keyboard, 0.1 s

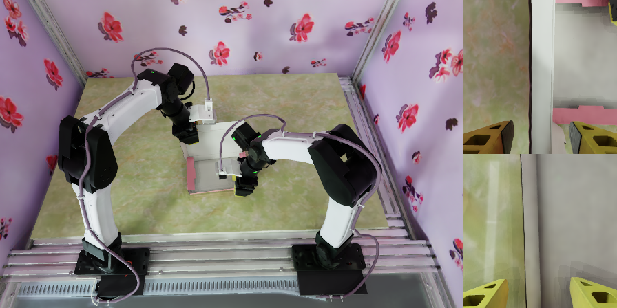R 9 819 409, -41 91 -9, -11 5 99, 44. L -118 703 534, 33 94 6, 11 3 -99, 43. Camera 848, -1 84 54, 100 1 0

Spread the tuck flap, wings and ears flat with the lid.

R> r1 x9
